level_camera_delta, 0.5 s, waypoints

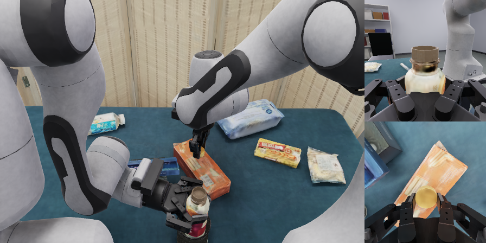R 72 675 652, 0 100 -3, 42 2 91, 37. L 76 625 402, 96 9 -26, -26 0 -96, 42. Camera 774, 2 65 76, 100 -3 0

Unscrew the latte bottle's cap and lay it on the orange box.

R498518502503501500463 L496523498499499500461
